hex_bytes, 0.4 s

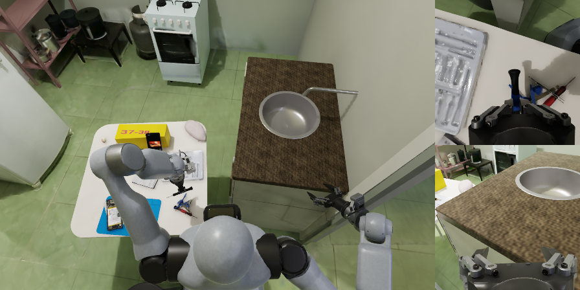R 426 1075 421, -37 58 73, 90 1 44, 90. L -202 1234 471, 0 100 -1, 37 -1 -93, 11. Camera 1317, -1 85 52, 100 2 0

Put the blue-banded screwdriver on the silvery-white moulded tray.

80080080080080080000090054B7FB7F18038DEFFF
